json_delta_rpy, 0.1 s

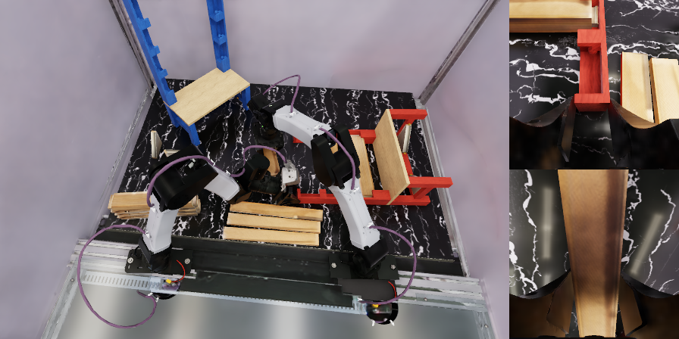R 410 -22 19, 30 5 -95, 18 -98 1, 46. L 221 -119 31, -1 -95 -30, -100 1 1, 35. Camera -193 -1 899, 51 3 -86, 3 -100 -1

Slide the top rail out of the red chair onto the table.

{"right": {"grip": 0.02}, "left": {"grip": 0.00}}
